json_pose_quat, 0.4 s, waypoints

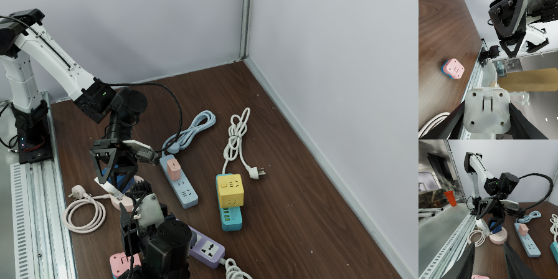R 208 -91 218, -15 98 -9, 98 14 -11, 46. L 174 13 172, -38 -90 -23, -34 -10 94, 65. Camera 185 -572 896, 24 64 -73, 94 -35 0
{"right": {"position": [0.208, -0.091, 0.218], "rotation": [0.535, -0.512, -0.534, -0.409], "gripper": 0.046}, "left": {"position": [0.174, 0.013, 0.172], "rotation": [0.619, 0.741, -0.259, -0.037], "gripper": 0.065}}

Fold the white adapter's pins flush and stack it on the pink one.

{"right": {"position": [0.242, -0.139, 0.200], "rotation": [0.404, -0.672, -0.446, -0.432], "gripper": 0.051}, "left": {"position": [0.168, 0.000, 0.159], "rotation": [0.530, 0.741, -0.405, 0.073], "gripper": 0.024}}
